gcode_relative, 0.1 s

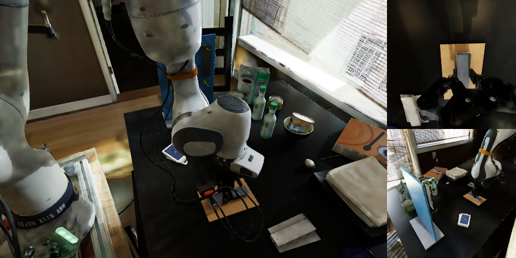R 417 -121 35, 0 0 -100, 22 97 0, 36. Camera 160 -400 626, 37 66 -65, 86 -51 -2

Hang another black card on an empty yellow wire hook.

G91 G1 X0.0 Y0.0 Z0.0 A0.0 B0.0 C0.0 S35.8
